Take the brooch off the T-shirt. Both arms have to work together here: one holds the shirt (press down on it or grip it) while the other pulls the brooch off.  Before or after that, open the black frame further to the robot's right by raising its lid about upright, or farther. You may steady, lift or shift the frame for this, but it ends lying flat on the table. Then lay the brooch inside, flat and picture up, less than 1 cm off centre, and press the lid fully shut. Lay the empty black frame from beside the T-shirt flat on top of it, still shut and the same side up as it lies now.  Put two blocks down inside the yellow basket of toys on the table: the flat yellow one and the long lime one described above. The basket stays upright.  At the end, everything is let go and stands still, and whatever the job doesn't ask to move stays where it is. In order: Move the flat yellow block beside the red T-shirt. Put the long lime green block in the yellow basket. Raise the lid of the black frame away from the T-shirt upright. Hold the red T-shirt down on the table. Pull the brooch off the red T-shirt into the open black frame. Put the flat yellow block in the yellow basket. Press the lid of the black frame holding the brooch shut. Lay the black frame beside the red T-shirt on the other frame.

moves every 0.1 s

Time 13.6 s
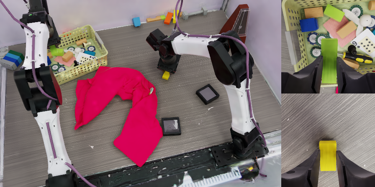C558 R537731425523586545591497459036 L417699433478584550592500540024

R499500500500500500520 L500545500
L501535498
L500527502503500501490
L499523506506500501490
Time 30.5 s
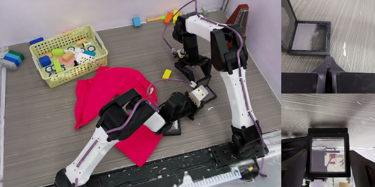C558 R568725403525589461586498552068 L571730382582527551553500415000

R511500500498496495490 L485494498499498503500
R510499502500496496490 L485494501499498502500
R509499504501496497490 L486494501499498502500
R507499505502496498490 L486494501499498502500
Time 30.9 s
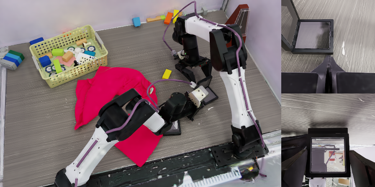C558 R569725402527587459585498552068 L571730382582527551553500415000

R506500504502497498490 L486494501499497502500
R503500503501497499490 L487494502499498502500
R502500503 L492494504
L495494505
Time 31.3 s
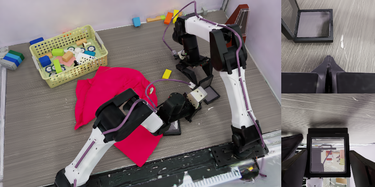C558 R570725403530587460584496555068 L568730380581531550553500415000

L497494506
L498494506
R498500501 L499494505
L501495503
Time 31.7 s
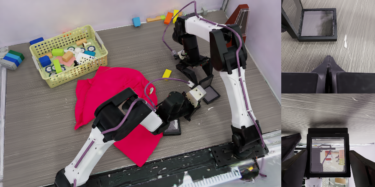C558 R570725403530587461583496555068 L567730381580531551554500416000

L502495501
L502496501
L502496501
L502496501
L501496501
L501496501
L501496501
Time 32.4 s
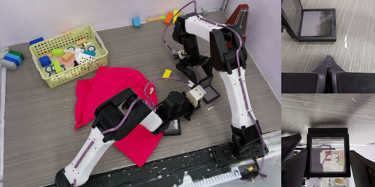C558 R570725403530587461583496555068 L567729381580531551554500416000

L501497501
L501497501
hold
hold
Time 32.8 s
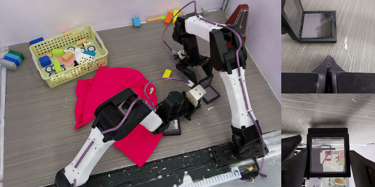C558 R570725403530587461583496555068 L567729381580530551554500416000

hold
hold
R500500500500501500521 L497486497
R500500500500500500521 L493471495
R500500500500500500518 L489460492
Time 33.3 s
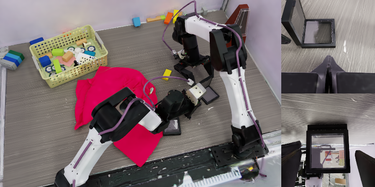C558 R570725403530587461583496555087 L567725381581528552554500416000

L489470492
L479484493497497504500
L467503492494495507500
L457513491492493509500
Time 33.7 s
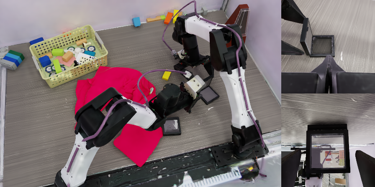C558 R570725403530587461583496555088 L563708379581523554555501417000

R499493502505500503500 L451513495493491508500
R497485505509500506500 L449510499494490506500
R495478507513500509500 L448514499494489505500
R494477507513500509500 L460519499494491505500
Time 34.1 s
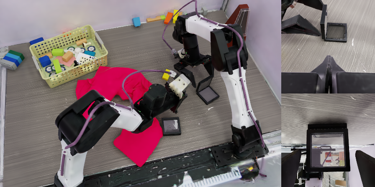C558 R570724404529588463583496555088 L550706379576525560562501421000

R493472509516500511500 L461519499494491504500
R492473510517499511500 L460516499495491503500
R492473510517499512500 L452514498495490503500
R494478509515499511500 L462509500496491501500
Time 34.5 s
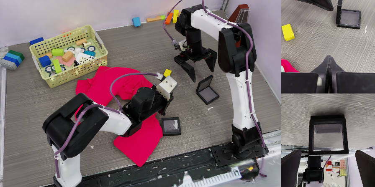C558 R568716406522594476584495554088 L536708378569529567569502428000

R492479509515499511500 L463506501497491500500
R492480509516499512500 L462508499496491500500
R491478510518499513500 L453513498495490501500
R492480510516499511500 L462511499496491501500
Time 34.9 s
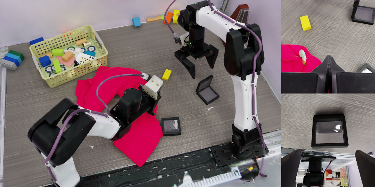C558 R567711407515598486584495554088 L524706378562529573575502434000

R487482509516497513500 L469522497494493503500
R483486508515494514500 L475537493491495505500
R481491506513492514500 L474548491488495507500
R472495503513487516489 L477549490487496508500
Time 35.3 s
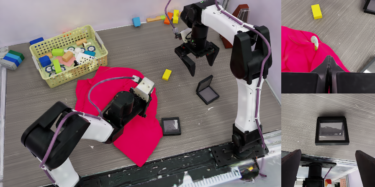C558 R565708407508599493583497555088 L517709378558532575579502438000

R463499500513483519489 L484548489486497508500
R455504495513479521485 L488548487485499509500
R450505494514477523492 L487552485483499510500
R448505496514477524487 L487549485484499510500
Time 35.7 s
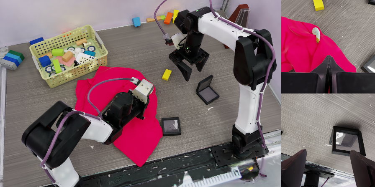C558 R555711402494600498571505570070 L514714377556537574579502439000

R447505498515477525492 L488543487486499508500
R446505499515476525493 L490538488487499507500
R446505499515476526500 L491535490489499506500
R445503498515476526500 L491534490489499506500
